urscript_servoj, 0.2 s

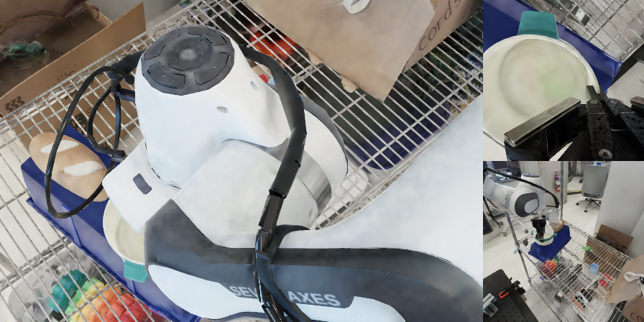R joints 30 23 -10 -115 6 140 -119, 578 218 197, 4 3 -100, -70 -71 -5, 4. Camera 337 332 855, 38 -28 -88, -60 -80 0
servoj([0.5245, 0.3982, -0.1720, -2.0090, 0.1010, 2.4408, -2.0760])
rq_move(244)

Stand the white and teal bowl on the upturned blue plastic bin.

servoj([0.5057, 0.4229, -0.1583, -1.9973, 0.1198, 2.4543, -2.1210])
rq_move(255)
